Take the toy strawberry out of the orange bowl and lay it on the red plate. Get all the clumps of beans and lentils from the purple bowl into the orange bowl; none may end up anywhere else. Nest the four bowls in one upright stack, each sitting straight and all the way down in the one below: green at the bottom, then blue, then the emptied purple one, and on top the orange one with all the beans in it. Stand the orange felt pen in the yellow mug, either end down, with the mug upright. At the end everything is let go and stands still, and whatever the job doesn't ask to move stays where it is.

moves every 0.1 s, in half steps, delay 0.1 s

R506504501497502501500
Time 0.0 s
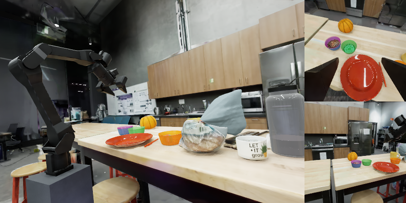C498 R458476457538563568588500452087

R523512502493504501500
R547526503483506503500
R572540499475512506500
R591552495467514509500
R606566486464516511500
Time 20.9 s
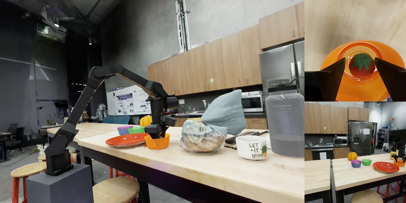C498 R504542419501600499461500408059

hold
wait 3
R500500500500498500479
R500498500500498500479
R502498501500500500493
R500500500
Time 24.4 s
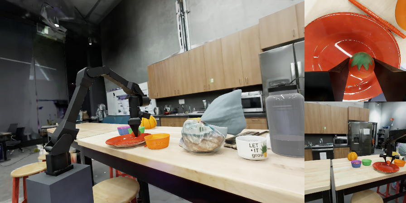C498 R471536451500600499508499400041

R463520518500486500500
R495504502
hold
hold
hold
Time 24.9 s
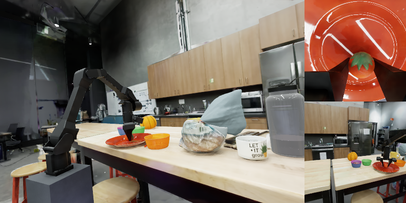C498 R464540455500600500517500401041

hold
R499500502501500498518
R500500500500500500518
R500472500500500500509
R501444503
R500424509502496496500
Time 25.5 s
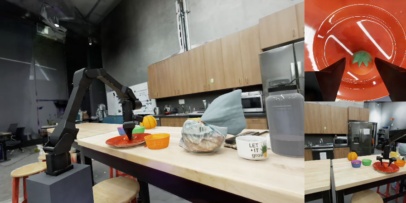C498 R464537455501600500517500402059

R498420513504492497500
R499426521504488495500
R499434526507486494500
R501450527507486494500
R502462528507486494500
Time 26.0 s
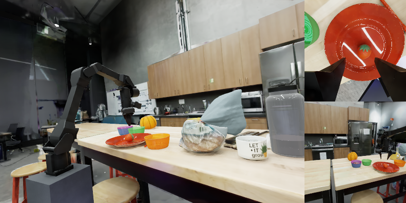C498 R464519460504600504526503404059

R500480518504490497500
R500494504
hold
hold
R499504506501498498500
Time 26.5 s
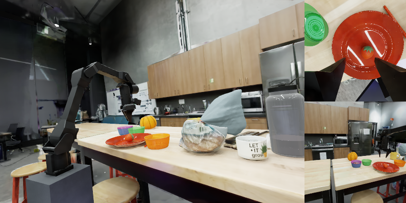C498 R464516463505600506532505405059

R500510522504490495500
R498514546511478492500
R494518568515466487500
R488522585519456483500
R482524602522448477500
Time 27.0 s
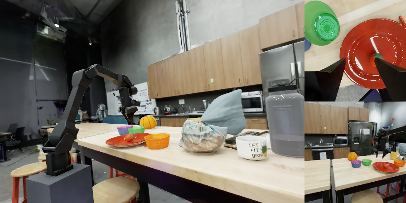C498 R464519473509598516548510413059

R476522612526442473500
R464520618527438471500
R454516620529438467500
R445510620530438465500
R438508612529440463500
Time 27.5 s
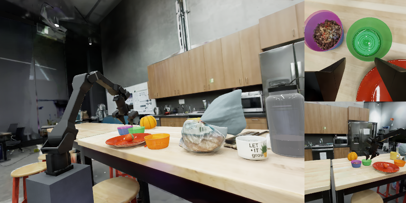C498 R456526502515588545587509452059

R431502604529444463500
R428500592528448465500
R429496579527454466500
R436494565524462469500
R443494550519470474500
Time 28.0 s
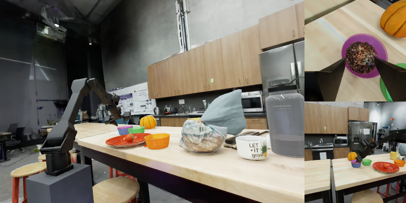C498 R440527526511570571599487497059

R457494535515478483500
R475496519510488489500
R492500507503496495500
hold
hold
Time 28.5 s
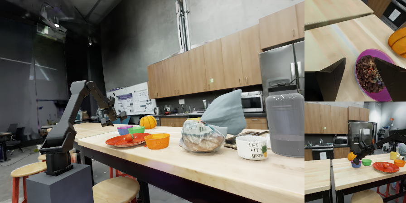C498 R432526532508563578597476509059

hold
hold
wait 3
R500502500502500501463
R500506500502500501463
R498510499500500500479
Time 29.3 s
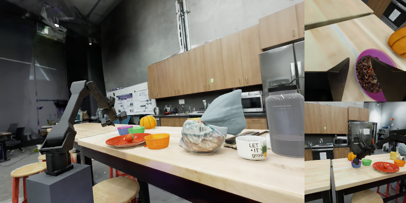C498 R432527532508562578597476509033

R497512501
R499512502500500500505
R498510499
R498510499
R500510500
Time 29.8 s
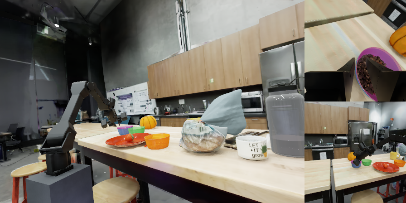C498 R432529532508562578597476509022

R500510500
R497512501
R497512501
R500512500
R498510499
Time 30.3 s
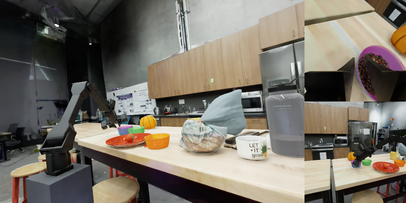C498 R432531532508562578597476509022

R496510498
R498510499
R497512501
R497510501
R497512501
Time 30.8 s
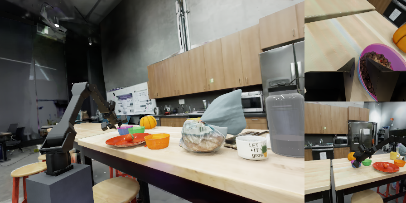C498 R432533532508562578597476509022

R498508499
R500504500
hold
hold
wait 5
R500500500501500498478
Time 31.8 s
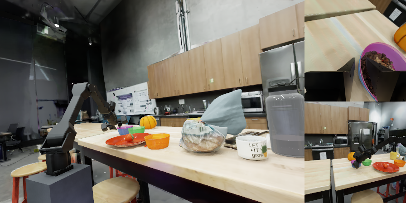C498 R432535532508562578597476509022

R500498500503498499478
R499500497500500500492
R499502497
hold
hold
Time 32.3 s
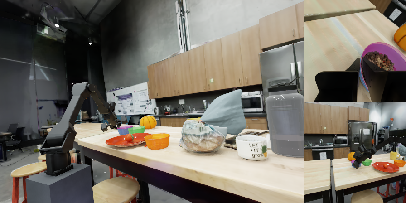C498 R432535532508562578597476509004

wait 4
R503468499
R506436496500502500497
R515416492502506505497
R527410489503512508497
R535428486500516509497
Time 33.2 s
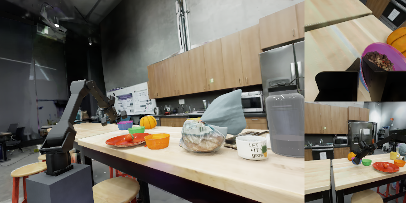C498 R434523531509562578597478506004

R535442486500516509497
R524468491502510505497
R507488499
hold
hold
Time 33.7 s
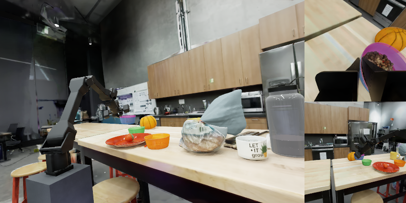C498 R440514529513562577598483497004

hold
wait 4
R506498496501504503497
R527498486500512509497
R554494470499522515497
R583492455500532522497
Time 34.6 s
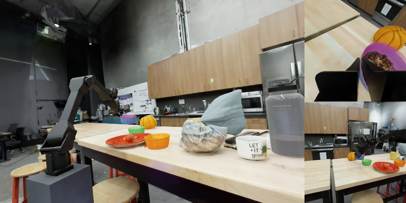C498 R443513528515563577599486492004

R602490440503542530497
R612488423505550536497
R621488409507558541497
R621490394511562543497
R618490381514566544497
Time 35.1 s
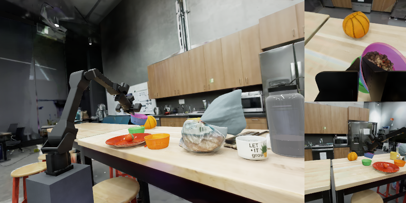C498 R469510509529566570586513451003

R612492372516568545497
R601492366517570543497
R588496365520568543497
R574500367521566539497
R559500375520562536497
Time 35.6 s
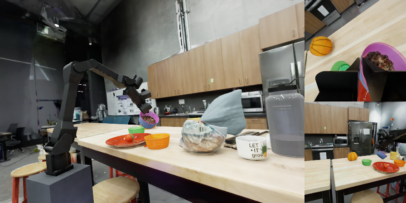C498 R494507476545569557533546418003

R545500386519558531497
R532502400517550526497
R522504420517540521497
R515504441512530517497
R507502466506518510497
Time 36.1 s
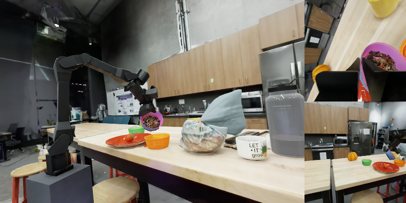C498 R503507451552572545484560422003

R502504487503506504497
R499504497
hold
hold
hold
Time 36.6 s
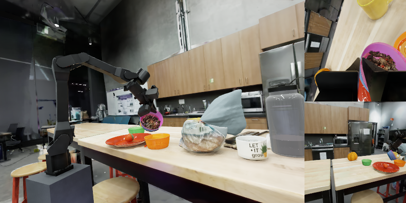C498 R503507449553573544478562424003

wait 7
R507498494506506501497
R515496492513512502497
R519498483519518502497
R520498481521518501497
R518498480521518501497
R519498478523518502497
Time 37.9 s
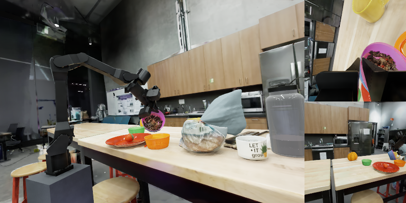C498 R507507446558567546469570436003

R517500477523518502497
R515502478523516502497
R512500475524516500497
R510498474524516500497
R510500474524516500497
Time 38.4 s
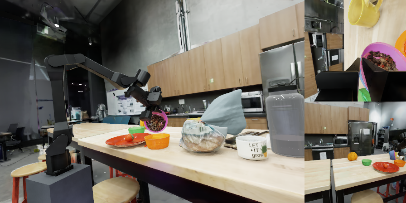C498 R511507440565558549460581457003

R510498474524516500497
R507500472524516500497
R506500474524514500497
R505502476521512501497
R504502478520512500497
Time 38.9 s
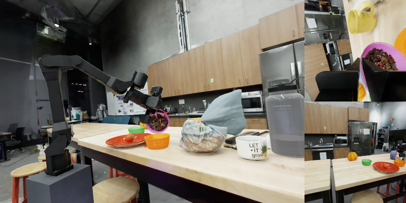C498 R513507434572548551455587480003

R501500479521510499497
R500502480521510499497
R500502482518508500497
R500504480517508501497
R500502482518508500497
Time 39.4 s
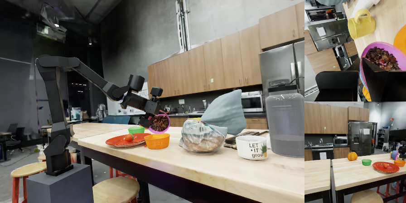C498 R513508429577539551455589499003

R500504482518508500497
R500504482518508500497
R498504481518508500497
R498506481520508500497
R499508479521508501497
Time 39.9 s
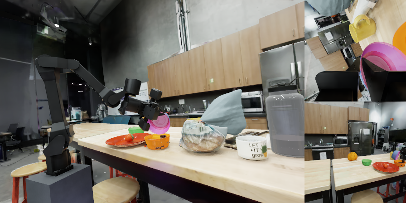C498 R513508424581531550456588517003

R495506478524508500497
R495506473526510501497
R495508473529510500497
R494510475530510501497
R494508480526506501497
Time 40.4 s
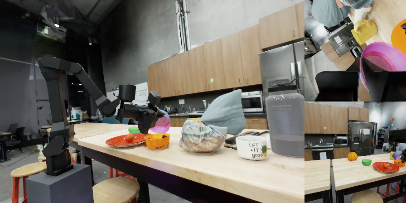C498 R512509418585520549459582540003

R494508484521504501497
R500494500504500500497
R502484514487496500497
R504474524471492500497
R505464531465488499497
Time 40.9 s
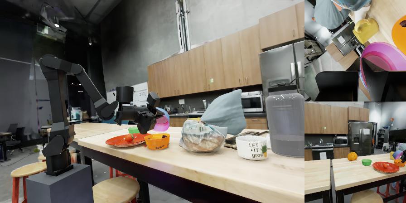C498 R511508418585518549458580544003

R506462534464488501497
R505462531464488501497
R504470524470490499497
R503476517477494498497
R502490510489498499497
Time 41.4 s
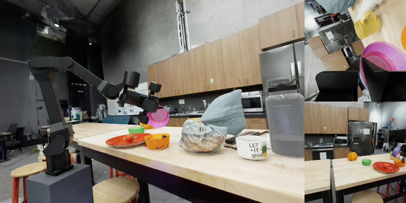C498 R513500425580532551455588514003

R501496503
hold
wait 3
R501500503498498499497
R498502510494496499497
R499502517490494498497
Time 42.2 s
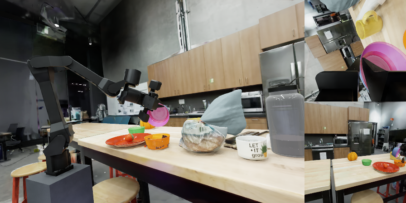C498 R513499426579534551456589511003

R499504526486490493497
R497506534480486491497
R496506542475482488497
R494506550472480484497
R492510554468478483497
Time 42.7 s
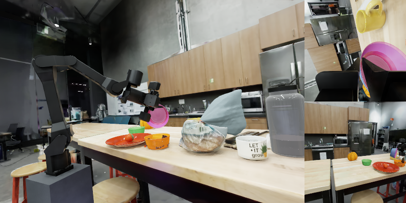C498 R512500434575537555462592491003

R489508561467474480497
R484508567464470478497
R478512574463468476497
R474514578459466474497
R470516581458464471497
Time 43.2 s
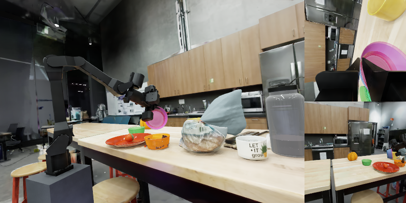C498 R508503451566542562486589456003

R468514582459460470497
R462516584461458466497
R455514585462458464497
R449520584460458463497
R445520583460456463497
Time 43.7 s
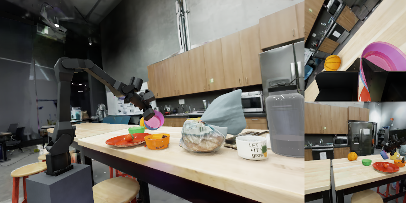C498 R499507471554548569529566431003

R442520581463454462497
R441520578465454461497
R435520576467454462497
R433520570469456463497
R432522565473458463497
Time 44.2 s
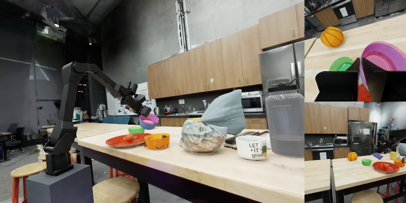C498 R484512490540555573573529438003

R434520560475458464497
R435520553476460467497
R439514549478462467497
R439516544481464469497
R444514538484468473497
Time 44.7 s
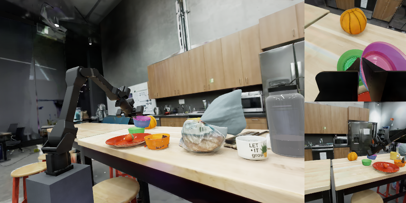C498 R468516505529561574595495468003

R452512531487472476497
R459510525490476480497
R467508518492480483497
R476508513493486488497
R488504507494492493497
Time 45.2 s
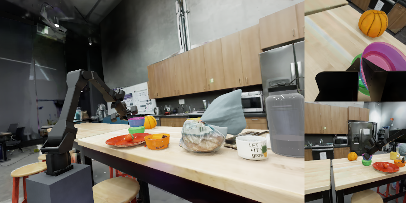C498 R458519511522563574597476491003

R496502503
hold
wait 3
R501522503502502501497
R502566505
R504580502501504503497
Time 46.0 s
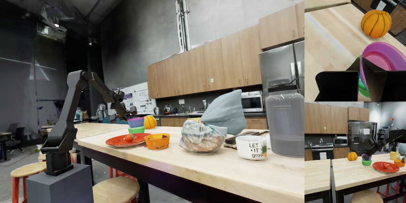C498 R457522512522563574596474493003

R504548500
R500510500
hold
hold
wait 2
R501500498499500502527
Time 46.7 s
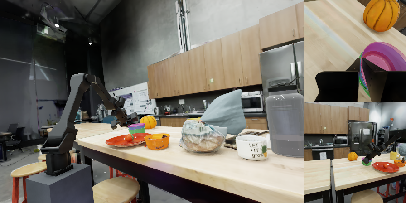C498 R457531512523564574597475492003

R503500499499500502527
R500498500500500500522
hold
R500484500
R498474499
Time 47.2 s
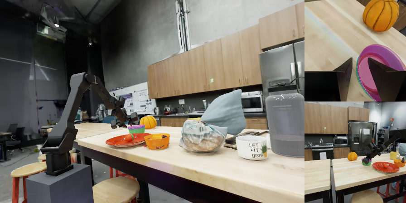C498 R457530512523564573597475492031

R501460498
R501460498
R503476499
R500494500
hold
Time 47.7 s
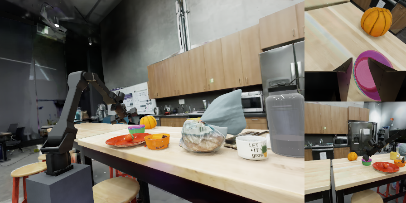C498 R457522512523564574596475492031

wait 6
R511500490500504500500
R546502464500518500500
R588508427499536502500
R620508387502550501500
R633512351502562501500
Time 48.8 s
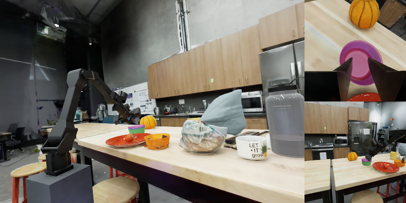C498 R468524502534564569594475476031

R630518323502570501500
R616516307505574498500
R594520301505572498500
R570520310505566498500
R546518334504556497500
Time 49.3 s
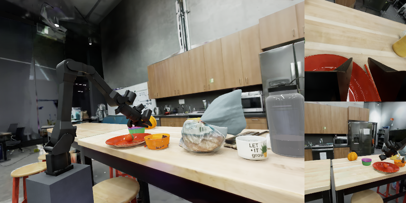C498 R495527456569562538563475427031

R526512371504544495500
R509510420502526496500
R502504468501510498500
R501498494
hold
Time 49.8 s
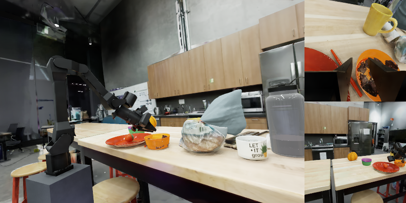C498 R499529434578559520541475412031

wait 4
R500504500500500500486
R500508500500500500486
R500510500
R499510502
R499510502
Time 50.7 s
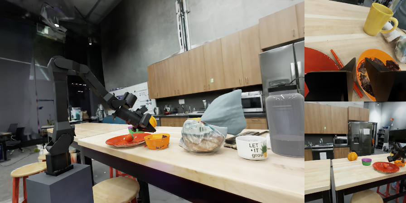C498 R499530434578559520541476412018

R498512499
R498512499
R500510500
R499510497
R500510500
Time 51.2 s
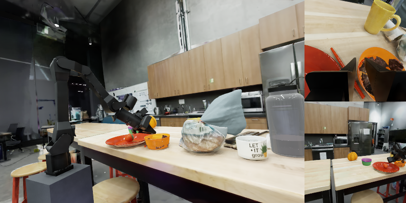C498 R499532434578559520541475412017

R500510500
R498510499
R498510499
R500510500
R500504500
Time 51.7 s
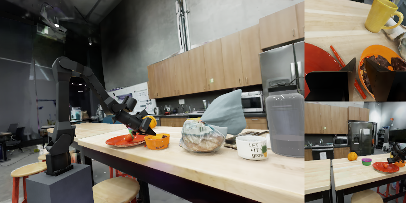C498 R499535434578559520541475412017

hold
hold
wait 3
R500500500500500500483
R501500498500500500483
hold
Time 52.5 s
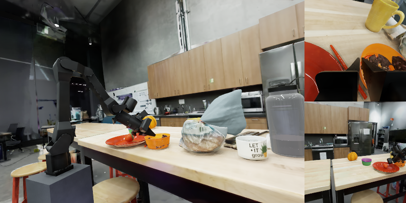C498 R499535434578559520541475412003

hold
hold
hold
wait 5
R500482504
R498464508
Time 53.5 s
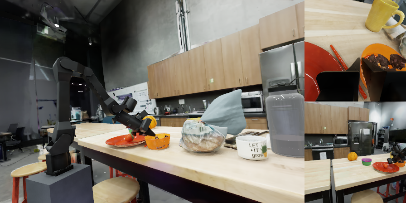C498 R499535434578559520541475412002

R496446522500492500498
R494438535500488500498
R494438546500484500498
R491444551499482502498
R494468532500488500498
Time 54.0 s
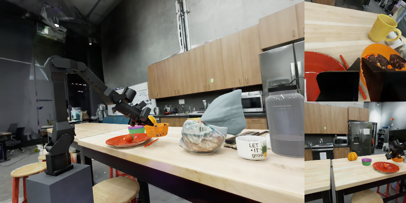C498 R498522442576560527549476416002

R497488512
R501500498
hold
hold
hold
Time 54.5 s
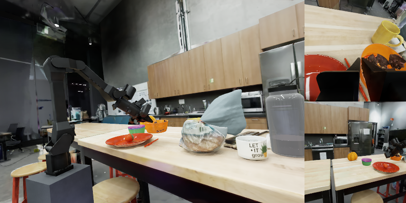C498 R498519444575560530552476418002

hold
R495498520497494501498
R481492577497474501498
R453488646497450501498
R418484700498428499498
R383486723498418499498
